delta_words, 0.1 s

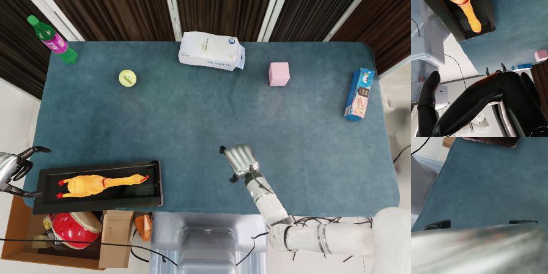R 56 789 99, -50 85 -16, -31 0 95, 88, tips -21 74 136, -30 149 143, -31 76 88, -43 82 70, -59 83 59. L -456 633 64, 76 65 -2, 16 -17 97, 104, tips 31 65 137, 45 159 139, 41 79 87, 54 82 72, 65 80 56. Camera 899, -2 97 25, 100 2 0

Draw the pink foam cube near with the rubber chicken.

R left 22 near 3 tipnear 1 ccw 1 close 2 L left 1 up 1 away 2 cw 1
